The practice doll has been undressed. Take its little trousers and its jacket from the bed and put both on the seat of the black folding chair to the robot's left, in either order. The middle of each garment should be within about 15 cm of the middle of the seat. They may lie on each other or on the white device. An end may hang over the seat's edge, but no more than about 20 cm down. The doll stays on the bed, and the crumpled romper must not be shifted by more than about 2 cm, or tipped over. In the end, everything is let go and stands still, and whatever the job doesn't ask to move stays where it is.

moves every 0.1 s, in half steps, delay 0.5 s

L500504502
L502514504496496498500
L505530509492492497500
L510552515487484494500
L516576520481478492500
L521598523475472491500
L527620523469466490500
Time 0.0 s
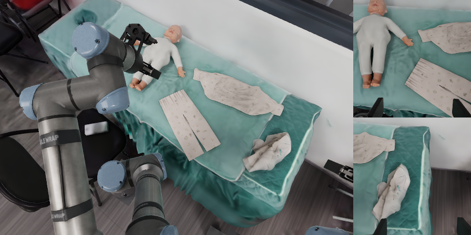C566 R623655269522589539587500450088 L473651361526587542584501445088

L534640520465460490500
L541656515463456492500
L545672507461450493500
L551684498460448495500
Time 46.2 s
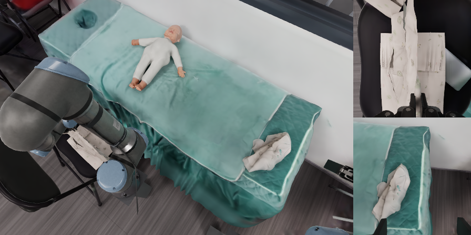C566 R623655269522589539587500450087 L354766346500600500566500575009

L631640632
L597598586
L564564552
L539536529
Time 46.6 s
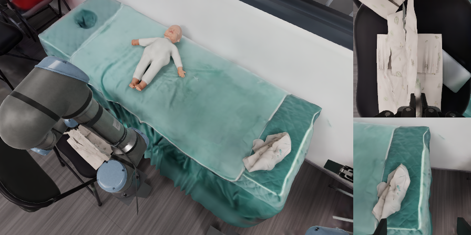C566 R623655269522589539587500450087 L356770350500600500566500575009

L520520514
L509510507
L506506503
L504504500
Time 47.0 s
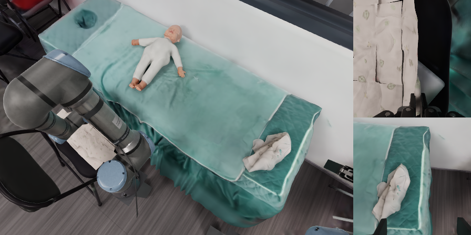C566 R623655269522589539587500450087 L370786366500600500566500575009

hold
hold
hold
hold
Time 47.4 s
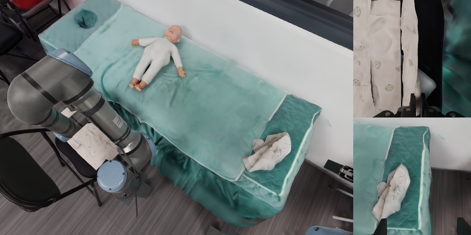C566 R623655269522589539587500450087 L373789369500600500566500575009

L498498498500500500531
L498498498500500500531
L498498498500500500531
L498498500500500500531
L498498500500500500519
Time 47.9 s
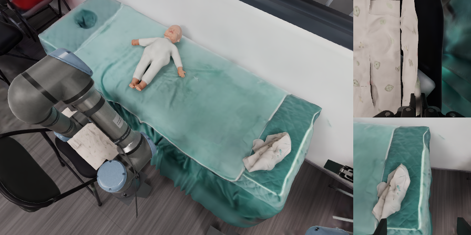C566 R623655269522589539587500450087 L374789369500600500566500575009

L500498500500500500505
hold
hold
hold
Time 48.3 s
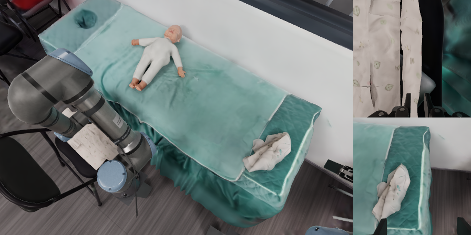C566 R623655269522589539587500450087 L374789369500600500566500575028

hold
hold
hold
hold
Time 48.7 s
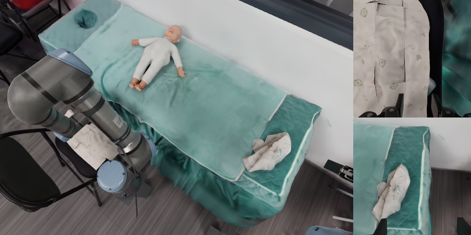C566 R623655269522589539587500450087 L374789369500600500566500575040

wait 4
L496492502
L488468503
L473428503
L460382501
L450336494
L452298484
L459270471
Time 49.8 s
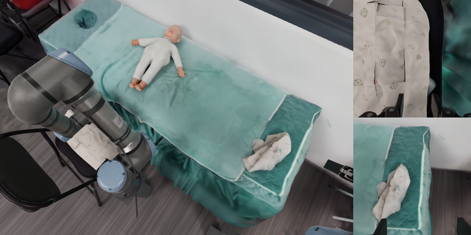C566 R623655269522589539587500450087 L374789369500600500566500575040

L473256459
L488258448
L503276442
L513308445
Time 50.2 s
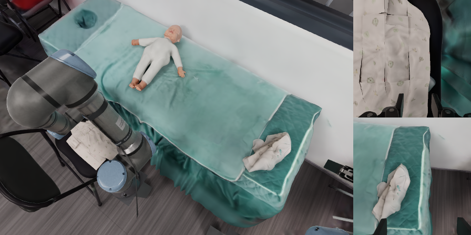C566 R623655269522589539587500450087 L370777369500600500566500575040

L514356453
L512404467
L506444481
L503470490
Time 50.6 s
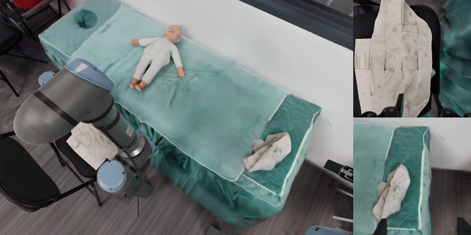C566 R623655269522589539587500450087 L366749365500600500566500575040

L500484496
L498492498
L498494498
L498496500
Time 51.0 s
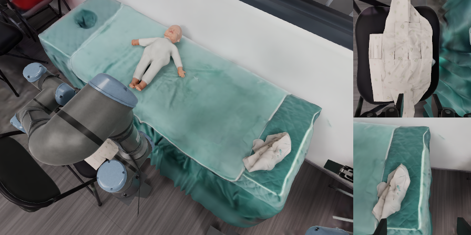C566 R623655269522589539587500450087 L368730359500600500566500575040

hold
hold
hold
hold
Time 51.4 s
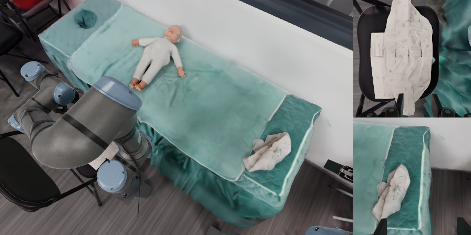C566 R623655269522589539587500450087 L368728359500600500566500575040

hold
hold
hold
hold
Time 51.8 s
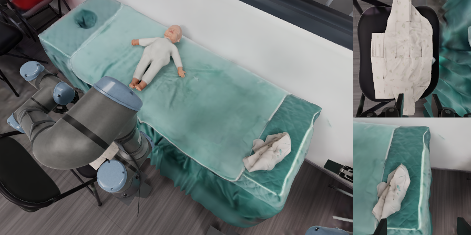C566 R623655269522589539587500450087 L368727358500600500566500575040

hold
hold
hold
hold
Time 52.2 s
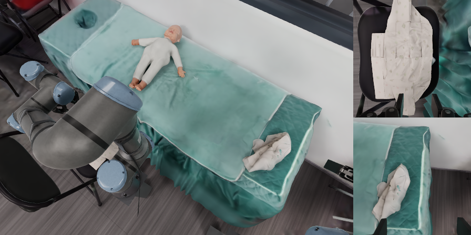C566 R623655269522589539587500450087 L368727358500600500566500575040

hold
hold
hold
hold
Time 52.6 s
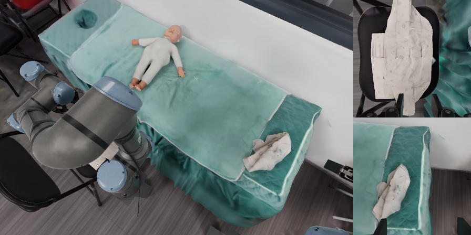C566 R623655269522589539587500450087 L368727359500600500566500575040

done
